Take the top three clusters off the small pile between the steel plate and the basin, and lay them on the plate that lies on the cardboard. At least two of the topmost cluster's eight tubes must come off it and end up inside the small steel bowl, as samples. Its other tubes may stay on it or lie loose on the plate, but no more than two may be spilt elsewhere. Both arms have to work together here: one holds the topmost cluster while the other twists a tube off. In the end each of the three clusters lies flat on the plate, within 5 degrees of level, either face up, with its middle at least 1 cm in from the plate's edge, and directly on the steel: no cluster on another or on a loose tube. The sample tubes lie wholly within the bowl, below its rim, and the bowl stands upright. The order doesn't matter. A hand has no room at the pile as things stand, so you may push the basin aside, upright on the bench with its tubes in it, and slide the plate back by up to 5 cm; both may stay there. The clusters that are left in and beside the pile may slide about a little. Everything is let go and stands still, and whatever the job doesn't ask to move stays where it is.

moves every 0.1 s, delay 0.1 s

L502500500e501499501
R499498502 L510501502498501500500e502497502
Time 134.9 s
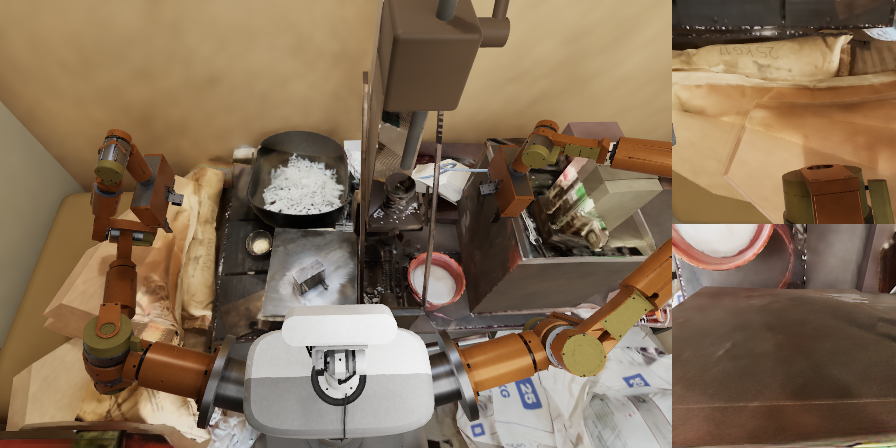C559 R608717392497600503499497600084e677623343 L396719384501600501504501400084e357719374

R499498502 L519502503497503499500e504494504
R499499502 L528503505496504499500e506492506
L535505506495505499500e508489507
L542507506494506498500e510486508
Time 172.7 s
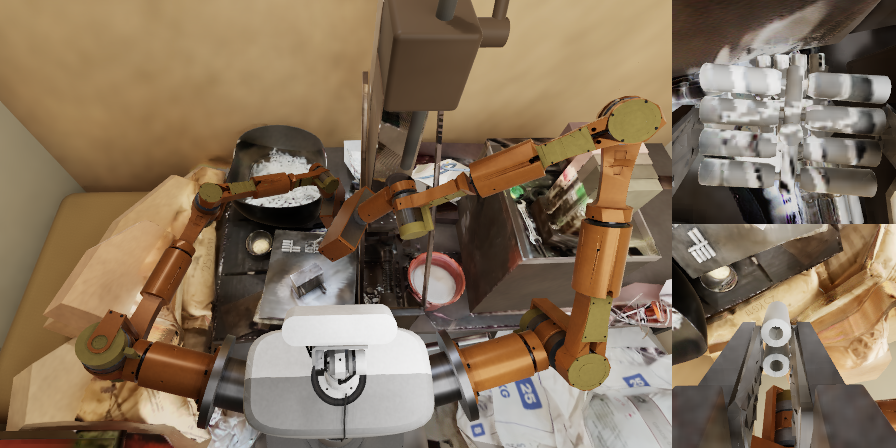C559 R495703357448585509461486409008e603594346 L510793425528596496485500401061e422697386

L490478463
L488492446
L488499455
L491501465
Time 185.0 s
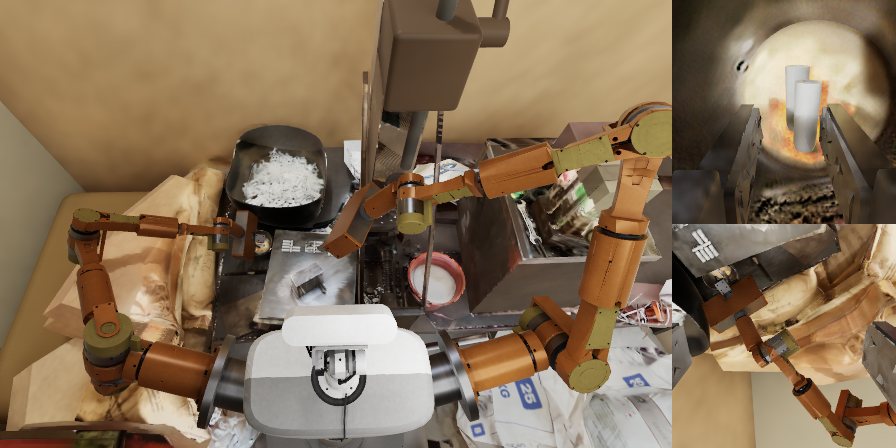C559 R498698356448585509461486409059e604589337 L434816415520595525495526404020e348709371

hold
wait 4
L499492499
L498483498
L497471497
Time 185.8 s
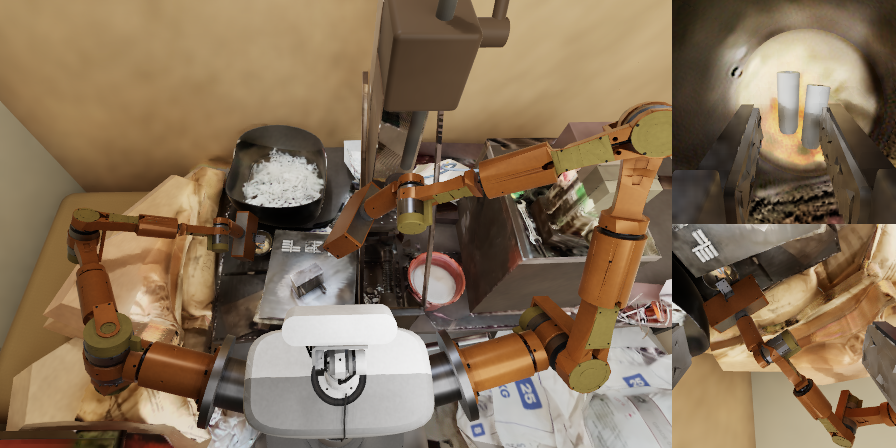C559 R498698356448585509461486409059e604589337 L434813414521595524495526404020e347707370

L495463496
L495457496500500500515
L494452496500500500515
L495450496500500500522
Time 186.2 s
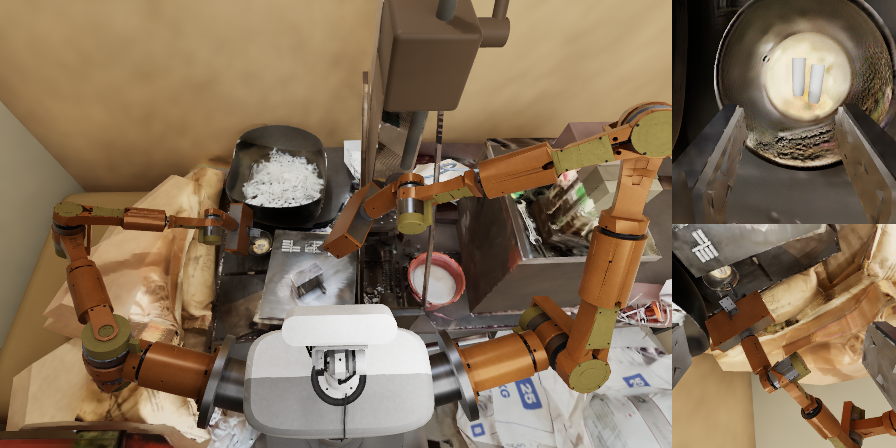C559 R498698356448585509461486409059e604589337 L432795411521595524495526404034e342697369

L495452496500500500518
L496464498501500500511
L497477499501500500507
L499489499e496501497
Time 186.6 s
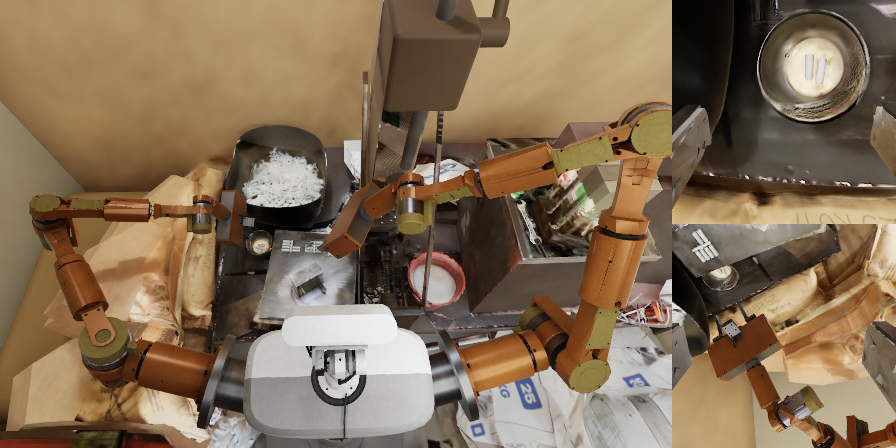C559 R498698356448585509461486409059e604589337 L431780410521595525495526404059e338690367

L499498500e498506498
hold
hold
hold
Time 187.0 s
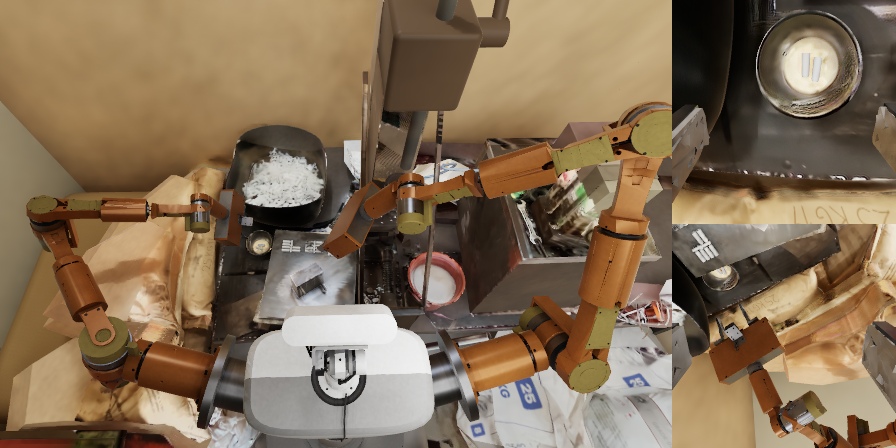C559 R498698356448585509461486409059e604589337 L431779410521595524495526404059e337690367

hold
hold
hold
hold
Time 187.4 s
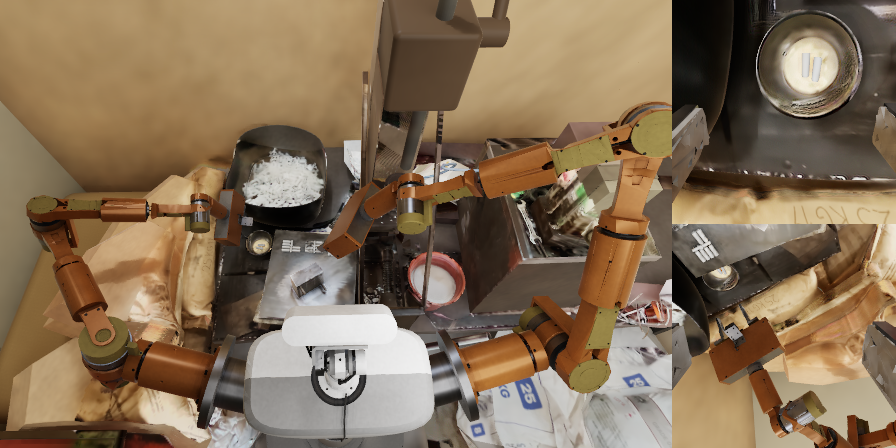C559 R498698356448585509461486409059e604589337 L431779410521595524495526404059e337690367

hold
hold
hold
hold
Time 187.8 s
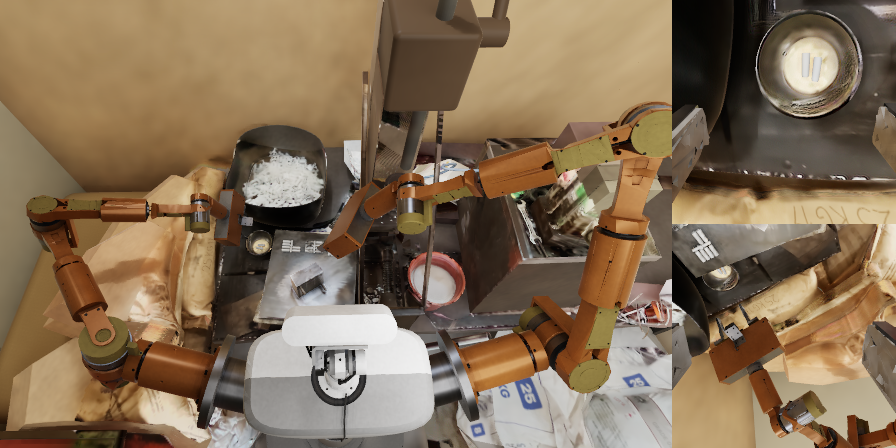C559 R498698356448585509461486409059e604589337 L431779410521595524495526404059e337690367

hold
hold
hold
hold
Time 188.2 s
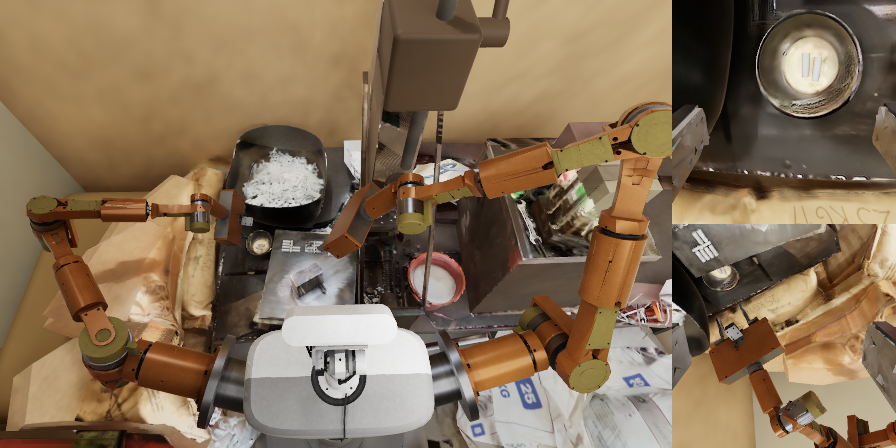C559 R498698356448585509461486409059e604589337 L431779410521595524495526404059e337690367

done
